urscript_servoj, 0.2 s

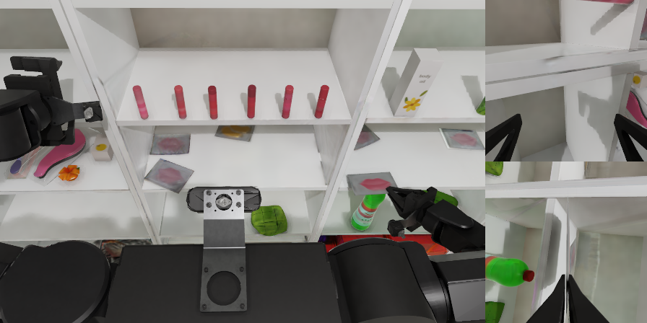R joints 5 101 54 -110 14 -42 -6, 326 -400 43, 83 48 -28, 25 13 96, 3. L joints 87 -76 -38 132 61 -42 -81, 338 294 338, 93 -3 -36, -36 3 -93, 99. Camera -144 -15 715, 65 -2 -76, -2 -100 1
servoj([0.0789, 1.7551, 0.9397, -1.9264, 0.2503, -0.7244, -0.1022]) # right
rq_move(247) # right
servoj([1.5132, -1.3213, -0.6718, 2.2957, 1.0670, -0.7308, -1.4079]) # left
rq_move(1) # left

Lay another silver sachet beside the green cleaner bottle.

servoj([0.0158, 1.6302, 0.7675, -1.8283, 0.2302, -0.5003, -0.1708]) # right
rq_move(255) # right
rq_move(2) # left
